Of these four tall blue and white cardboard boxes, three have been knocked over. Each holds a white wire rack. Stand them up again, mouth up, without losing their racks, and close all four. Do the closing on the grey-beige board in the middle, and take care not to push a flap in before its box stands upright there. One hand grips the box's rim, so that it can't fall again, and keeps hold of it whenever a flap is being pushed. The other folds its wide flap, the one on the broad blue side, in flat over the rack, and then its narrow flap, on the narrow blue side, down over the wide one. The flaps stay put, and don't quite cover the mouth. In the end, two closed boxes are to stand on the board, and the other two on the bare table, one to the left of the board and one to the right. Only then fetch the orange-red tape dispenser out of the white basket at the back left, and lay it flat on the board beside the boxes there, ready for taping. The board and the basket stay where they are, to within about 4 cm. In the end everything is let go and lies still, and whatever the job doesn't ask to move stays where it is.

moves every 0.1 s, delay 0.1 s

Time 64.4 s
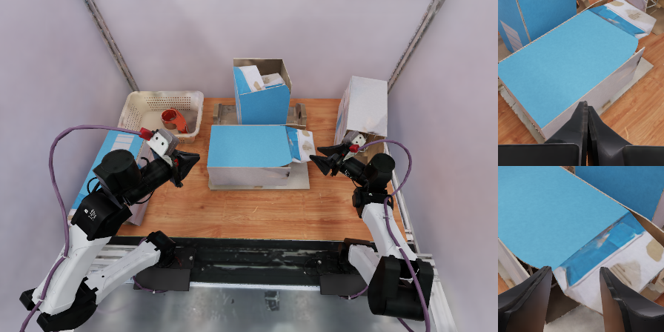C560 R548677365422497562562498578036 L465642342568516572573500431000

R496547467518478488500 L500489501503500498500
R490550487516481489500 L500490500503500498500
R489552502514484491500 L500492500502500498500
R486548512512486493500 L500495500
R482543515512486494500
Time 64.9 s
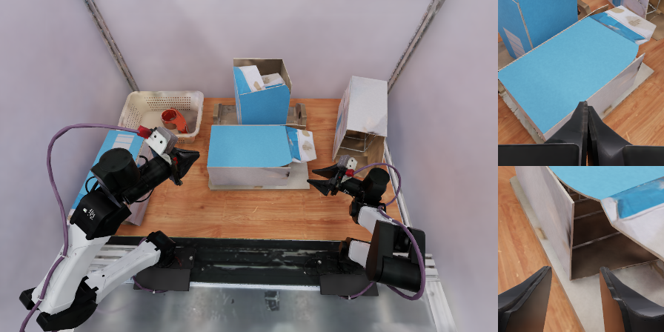C560 R547700357410502543543495590036 L465639342568514572573501431000

R482533518513487495500
R483523524515488496500
R486514528515490497500
R488510526514491498500
R490510514507493499500
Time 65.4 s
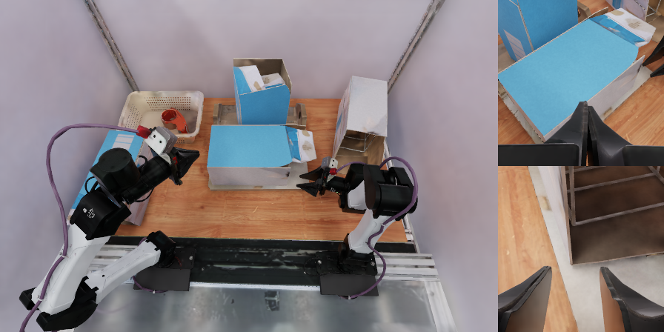C560 R540718363404505529529500596036 L465639342568513572573501431000

R491513504500494500500
R493508498500495500500
R495502498502496500500
R497497500506497500500
R498494501507497500500
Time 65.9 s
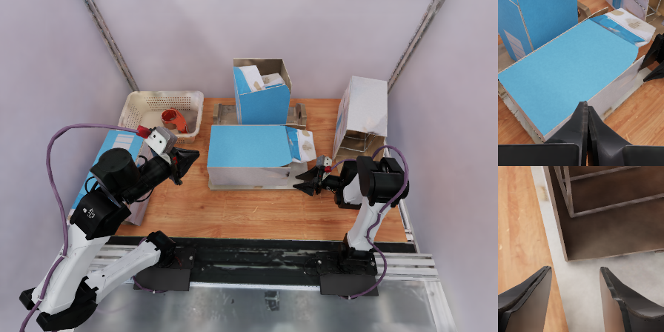C560 R538724364403506525526506597036 L465639342568513572573501431000

R498494501507497500500
R498493501507497500500
R498493502507498500500
R499494502506498500500
R499496502505499500500
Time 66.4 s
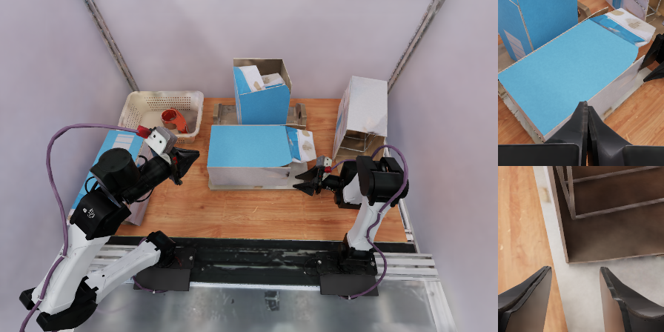C560 R538723364403505524524503597036 L465639342568513572573501431000

R500498501
hold
hold
R500502500
R500502499
